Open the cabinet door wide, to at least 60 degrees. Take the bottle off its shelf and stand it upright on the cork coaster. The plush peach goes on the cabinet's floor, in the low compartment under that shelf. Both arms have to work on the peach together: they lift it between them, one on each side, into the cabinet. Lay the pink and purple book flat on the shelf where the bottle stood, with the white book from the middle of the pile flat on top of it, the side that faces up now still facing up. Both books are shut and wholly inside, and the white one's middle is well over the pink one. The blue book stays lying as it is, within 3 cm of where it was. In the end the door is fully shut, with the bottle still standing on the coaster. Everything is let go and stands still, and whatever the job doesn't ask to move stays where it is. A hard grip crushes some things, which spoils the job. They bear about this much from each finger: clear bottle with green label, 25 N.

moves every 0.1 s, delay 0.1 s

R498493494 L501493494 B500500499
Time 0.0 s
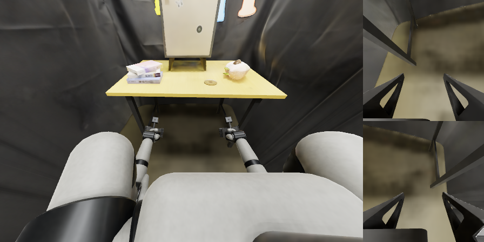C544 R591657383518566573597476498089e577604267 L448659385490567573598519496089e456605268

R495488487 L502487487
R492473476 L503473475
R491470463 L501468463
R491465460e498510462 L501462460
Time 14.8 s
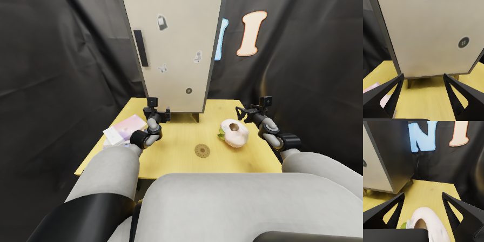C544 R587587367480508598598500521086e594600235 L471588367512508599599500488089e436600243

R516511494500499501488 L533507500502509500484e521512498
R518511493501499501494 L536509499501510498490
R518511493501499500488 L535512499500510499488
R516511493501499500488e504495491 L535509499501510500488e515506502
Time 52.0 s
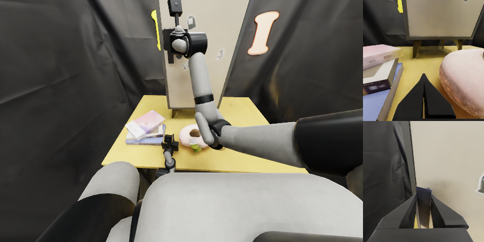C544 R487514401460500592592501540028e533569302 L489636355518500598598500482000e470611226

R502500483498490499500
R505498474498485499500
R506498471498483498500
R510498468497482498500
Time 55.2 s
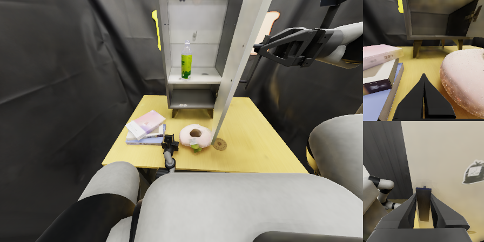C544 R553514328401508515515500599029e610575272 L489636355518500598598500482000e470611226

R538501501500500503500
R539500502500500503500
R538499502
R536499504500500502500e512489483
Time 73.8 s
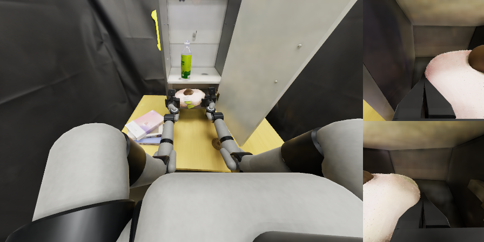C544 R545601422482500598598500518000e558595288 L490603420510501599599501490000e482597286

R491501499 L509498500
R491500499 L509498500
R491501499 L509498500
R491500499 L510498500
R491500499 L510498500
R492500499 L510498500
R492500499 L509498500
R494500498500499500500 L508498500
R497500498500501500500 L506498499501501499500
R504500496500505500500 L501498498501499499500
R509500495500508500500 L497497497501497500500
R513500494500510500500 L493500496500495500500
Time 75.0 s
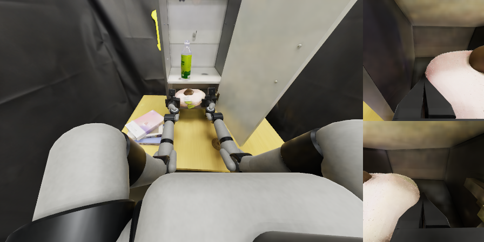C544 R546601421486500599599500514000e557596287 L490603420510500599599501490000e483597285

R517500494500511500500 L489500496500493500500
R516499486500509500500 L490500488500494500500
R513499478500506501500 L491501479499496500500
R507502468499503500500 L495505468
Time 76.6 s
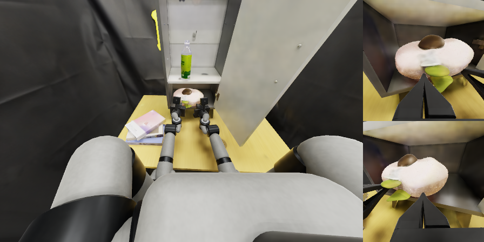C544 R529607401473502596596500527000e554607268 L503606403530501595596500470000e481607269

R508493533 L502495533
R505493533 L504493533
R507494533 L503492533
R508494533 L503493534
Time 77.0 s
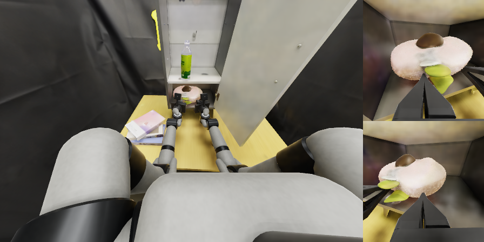C544 R531607413472502596596500528000e553601280 L504607415530501595595499470000e482600281

R507494532 L504493533
R506493531 L505492531
R505491512 L503490513501501501500
R505489493 L500490497
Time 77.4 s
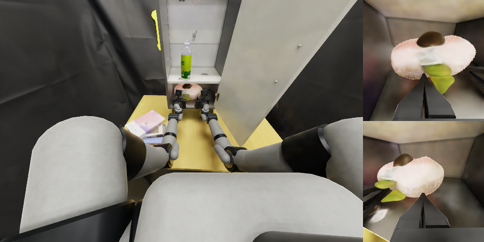C544 R533606424473501596596501527000e552592290 L506607426530501596596500470000e484590293

R507494475500501500500 L496496482499502501500
R515507465497502500500 L490510473495501501500
R517508460496503500500 L488512469495501501500
R512506474498502499500 L492508479497501500500
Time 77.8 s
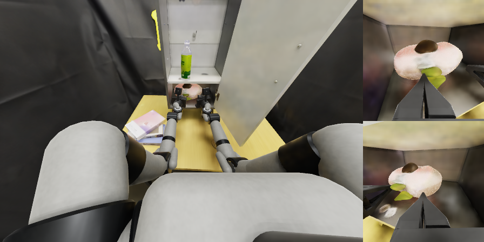C544 R533601416472500596596500528000e554599283 L505603420532502595595501468000e483596287

R510496476499502499509 L494506481497501501500
R511490472498502500509 L495504478496502501500
R509482471500502500508 L494501477497502501500
R507484477499502500519 L493506482496502501500
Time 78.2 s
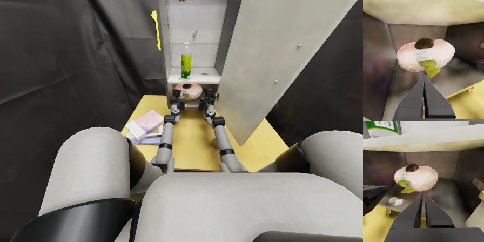C544 R536596405474501596596500526006e556605273 L503602412534505594594501466000e480602279

R506478481499503500518 L496507485496502501500
R505469484501503500511 L497503487497502501500
R503466488501502500524 L498502489
R504467490501502499523 L497504491498502500500
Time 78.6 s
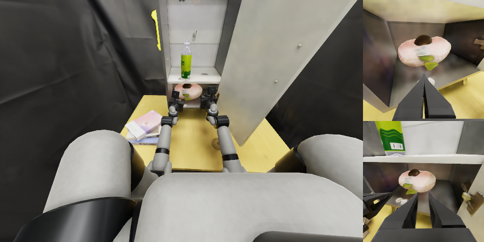C544 R537587398476502597597501524028e557607268 L502603407536509593593501463000e477604275

R503464490501502499513 L498505491497502501500
R503474493 L497503494
R501472495501502500520 L498502494498501500500
R500470494500503500520 L498502493498502500500
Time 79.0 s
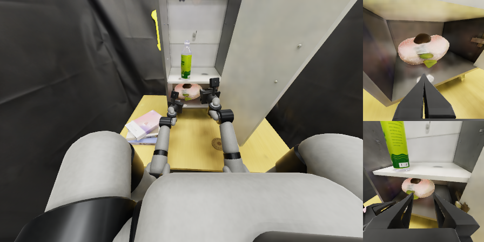C544 R536576394477502597597501523049e557607269 L501604405538511592592501462000e476605273

R497462493502502500512 L497502492
R492458498503502500512e499491517 L497503493498501501500
R487464501502501500511 L498504494
R485469502501500500507 L498503495
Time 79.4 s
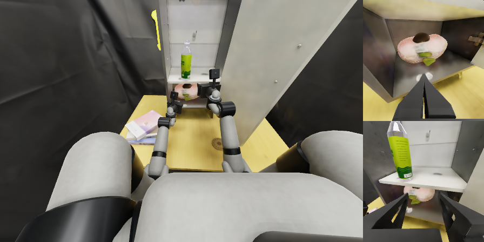C544 R533564393480502598598500520072e556604273 L501604403540512591592501460000e474606271

R482474506 L499502496498501500500
R476477509 L500502497e494499499
R471479511501499500500 L499501498
R485486507 L498501499
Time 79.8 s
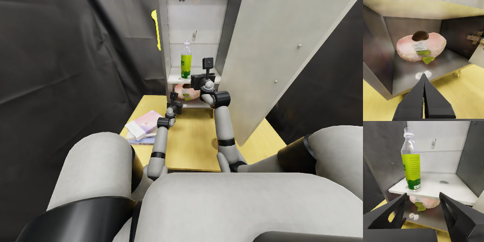C544 R523554395478501598598501522075e552600281 L501605401541514590591500458000e473606270

R488488511e482490510 L498500500
R486490515e478487511 L498500500
R479490515 L498499500
R484487512500499500500 L498499500
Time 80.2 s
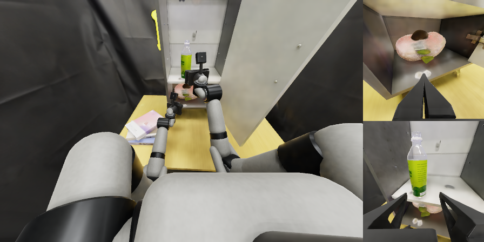C544 R517551400478501598598500522075e546596285 L501605401541514590591500458000e473606270

R493491508
R498495509
R500500511e491495503
R501501512e490495502
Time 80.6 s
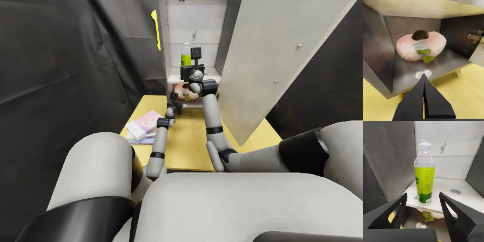C544 R512548403477501597597500523075e543592289 L500605401541514590591500459000e473606270

R501498509
R501501509
R503501509
R501498509
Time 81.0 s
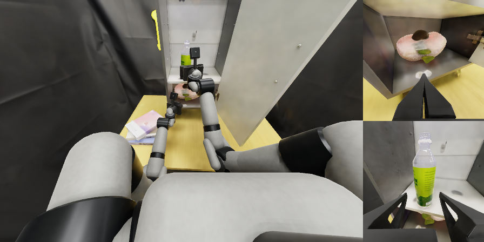C544 R511548406477502597597500523075e540590290 L500605401541514590591500459000e473606270

R501498508
R503499505
R504499502
R504499502
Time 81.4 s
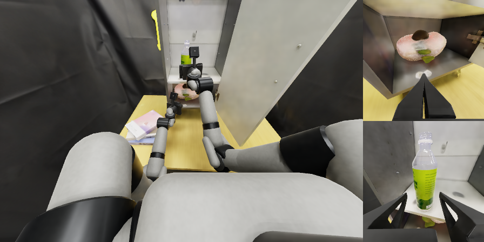C544 R511548408477501597597500523075e540589291 L500605401541514590591500459000e473606270

R504499501
R504499501
R503500501
R502500501
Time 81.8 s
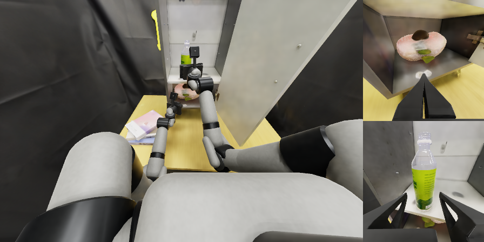C544 R511548408477501597597501523075e540589291 L500605401541514590591500459000e473606270

hold
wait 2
R499500504
R498499508
R496499517
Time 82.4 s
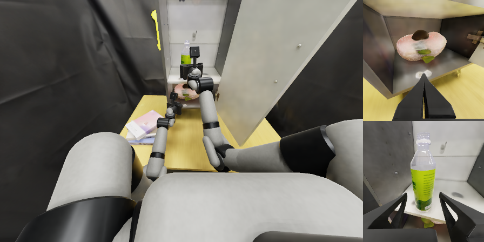C544 R512548410478501597597500522075e540588292 L500605401541514590591500459000e473606270

R493496523
R492495526501500501500
R492494524
R494494515
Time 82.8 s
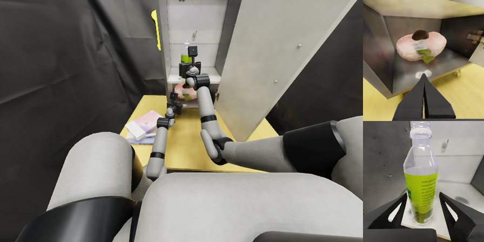C544 R510549419478501598598500522075e538583296 L500605401541514590591500459000e473606270

R494494511501499501495
R495495512501499501495e503486509
R496499509499500500492e505490508
R498496503500500500492
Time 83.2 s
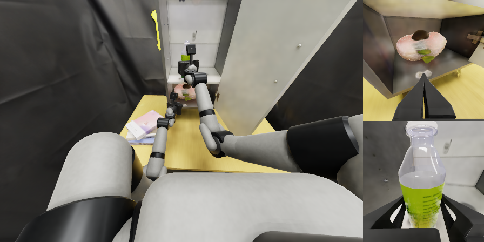C544 R508547424477500597597501523069e537577299 L500605401541514590591500459000e473606270

R501499500500500500492
R501503500499500500492
R501502500499500500492
R501501500500500501494
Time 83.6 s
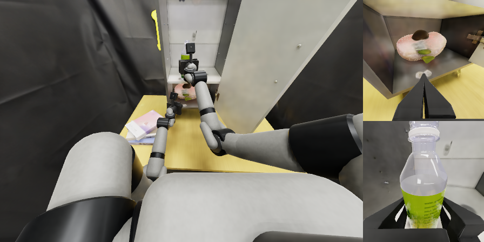C544 R508546424477500597597500523058e538576300 L500605401541514590591500459000e473606270

R500501500500500501495
R500501500500500500495
R501500500500500500495
R501500500500500500506
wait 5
R500492498
R500485496
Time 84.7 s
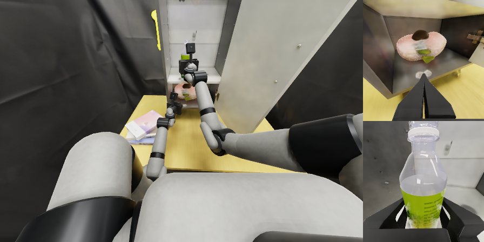C544 R508546424477500597597501523057e538576300 L500605401541514590591500459000e473606270

R500483496
R499484496
R498489497
R497493498
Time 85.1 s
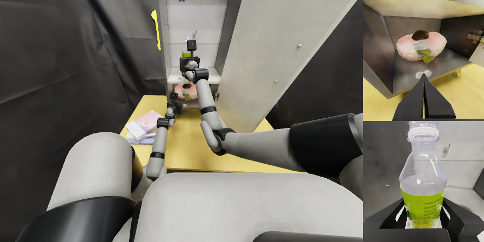C544 R509543424477500597597501523057e538576300 L500605401541514590591500459000e473606270

R497495499
R497495499
R498495499
R498495499
R498496499
R499497499
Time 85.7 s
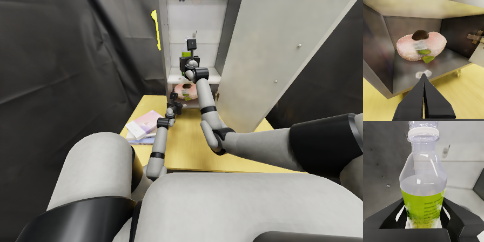C544 R509543423477500597597501523057e538576301 L500605401541514590591500459000e473606270

R499497499
R499498500
hold
hold
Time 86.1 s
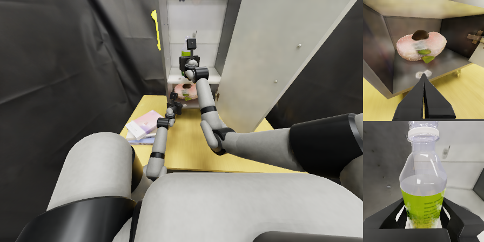C544 R509542423477500597597501523057e538576301 L500605401541514590591500459000e472606270

hold
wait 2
R502500490500500500508 L497499496502500503500
R503500480500499500500 L494498492504501506500
R505499470500497500500 L492497487506502509500
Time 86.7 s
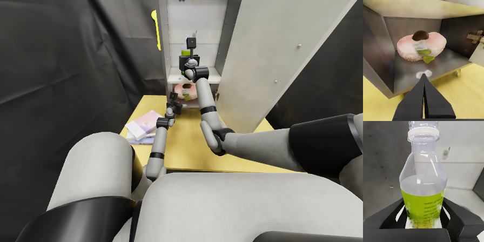C544 R508540420477499597597501524057e538577300 L499604401541514590591503459000e471606269

R510509468498497499500 L492501484505502511500
R510511465498497499500 L492501483506502512500
R504508476 L496500488504502508500
R505508477499497499500 L494501487504502508514
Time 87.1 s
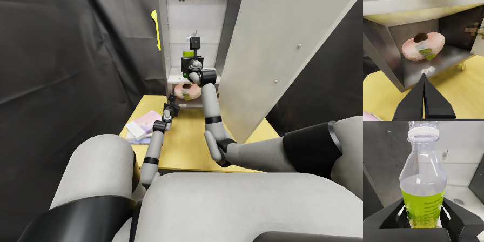C544 R510539408473499596596501527057e542586294 L495603396540512591589518458000e465607264

R507511471499496499500 L492499484505502510505
R507510464500496500500 L490500481506502512500
R505511478499497499500 L494502488503502508500
R506515479498496499500 L491502487504501508506
